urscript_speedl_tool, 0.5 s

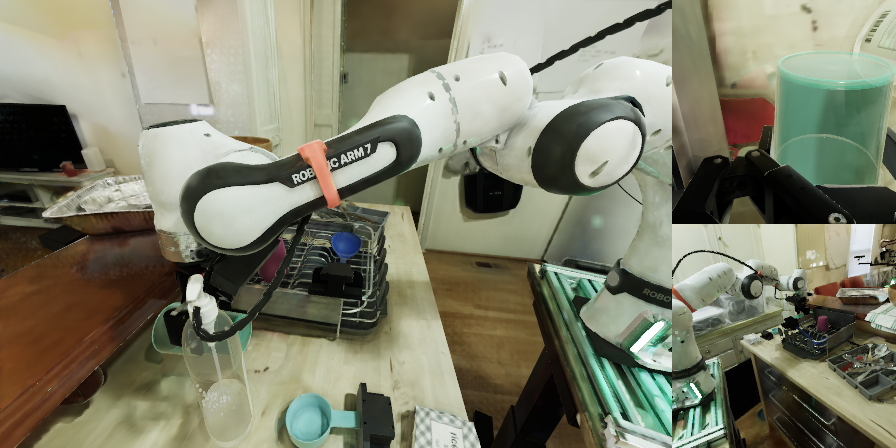R -203 382 337, -1 100 -4, -22 -4 -97, 74. Camera 458, 1 44 90, 100 -3 0

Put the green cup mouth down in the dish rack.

speedl(in_tool([0.021, -0.023, -0.087, -0.44, 0.16, -0.24]), a=5)
rq_move(153)
